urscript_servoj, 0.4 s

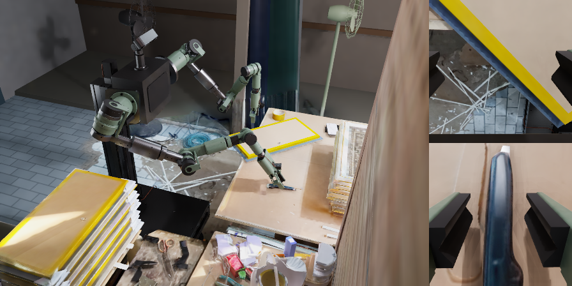R joints 156 -108 -94 -40 -10 68 28, 686 5 34, 59 7 -81, 13 -99 0, 41. L joints 49 81 -88 -107 -30 141 -37, 420 454 103, 2 1 -100, 3 -100 -1, 75. Camera 863 -1476 1272, -28 78 -56, 94 34 0
servoj([2.7255, -1.8868, -1.6492, -0.6902, -0.1812, 1.1940, 0.4875]) # right
rq_move(116) # right
servoj([0.8571, 1.4083, -1.5370, -1.8731, -0.5287, 2.4684, -0.6414]) # left
rq_move(0) # left

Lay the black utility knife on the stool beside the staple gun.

servoj([2.7261, -1.8726, -1.7117, -0.6606, -0.1321, 1.1698, 0.5171]) # right
rq_move(231) # right
